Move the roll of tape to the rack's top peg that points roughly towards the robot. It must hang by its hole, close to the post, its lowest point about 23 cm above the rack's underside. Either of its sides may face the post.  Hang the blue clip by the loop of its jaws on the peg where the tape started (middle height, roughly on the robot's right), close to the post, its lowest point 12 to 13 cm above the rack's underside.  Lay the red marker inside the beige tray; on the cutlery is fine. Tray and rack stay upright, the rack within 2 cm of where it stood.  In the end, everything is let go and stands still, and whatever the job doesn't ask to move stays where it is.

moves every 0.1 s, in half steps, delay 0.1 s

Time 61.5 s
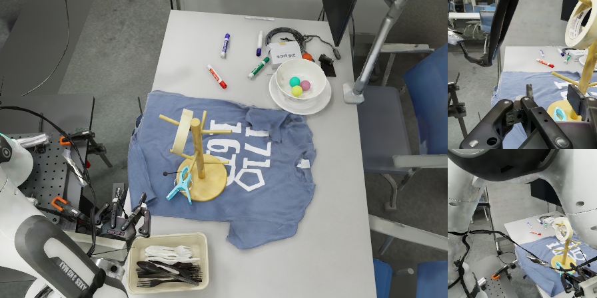C563 R444694322519522596598495482049e393584314

R436506592466492488500
R445506587468494487500
R454508596468492487500
R463510599469492489500
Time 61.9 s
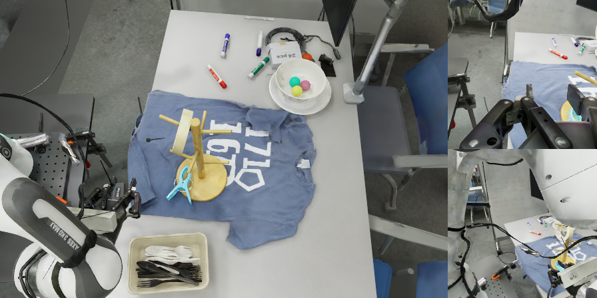C563 R437696332515533593599492487049e388576322

R469512600469492489500
R478514605469492489500
R484514608468492487500
R492514610470494487500
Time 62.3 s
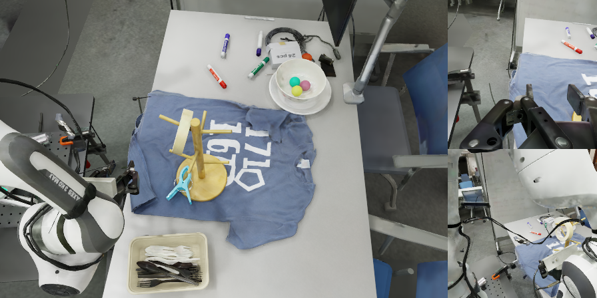C563 R435700346509545589599489495049e382569330

R493508583477498489500
R493508581477500491505
R495510581477500493505
R496512591473500493500
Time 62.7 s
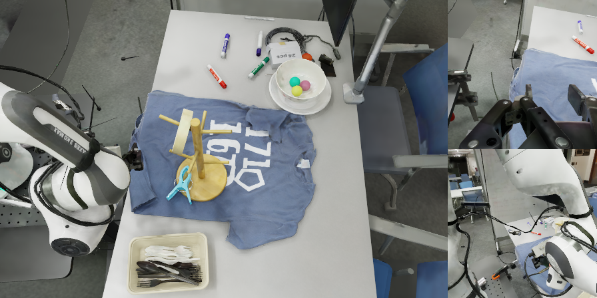C563 R435702358506553585599486501054e377566337

R494508575477500495500
R497508577477498495500
R499510577475498493500
R503514584473498493500
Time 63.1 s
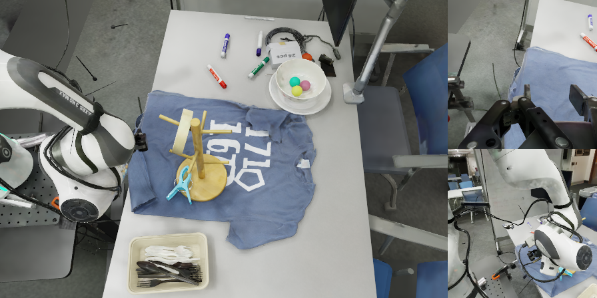C563 R436704370504560580599485507054e374564342

R497510565477500495500
R499510566477498495500
R505512566475498495500
R512514573473498493500
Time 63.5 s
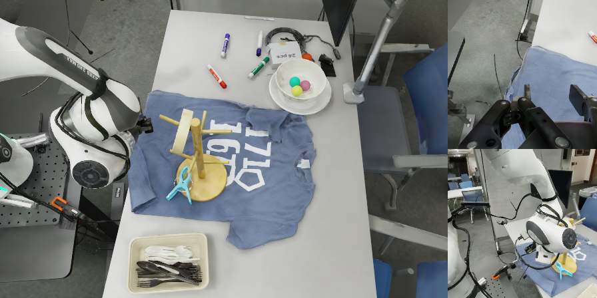C563 R438707381502568574598484512054e373563347

R519516582471496493500
R526516588471496493500
R534516583471496493500
R541520578473496493500
